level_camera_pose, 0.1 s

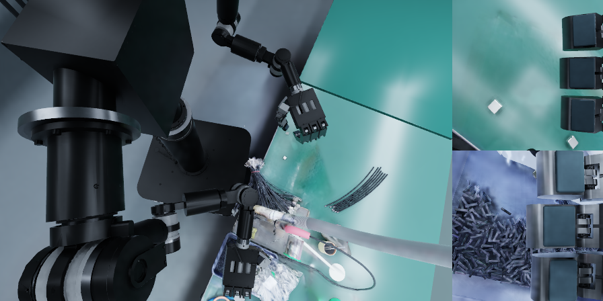R 78 902 -151, 5 97 24, 72 -20 67, 0, tips -111 -77 121, -81 -74 103, -55 -89 105, -34 -108 100. L 275 816 358, 2 99 12, 83 5 -55, 31, tips -112 68 129, -100 102 127, -78 123 128, -54 140 120. Base. Camera 920, 0 95 32, 100 0 0
R520726212505597524572480567000t500500500i500500500m500500500r500500500 L569704340502599512583505445031t500500500i500500500m500500500r500500500 B500500500

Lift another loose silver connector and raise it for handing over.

R520724212505597525572479567012t500505505i490486515m488483514r489483514 L569704340502599512584505445030t500501500
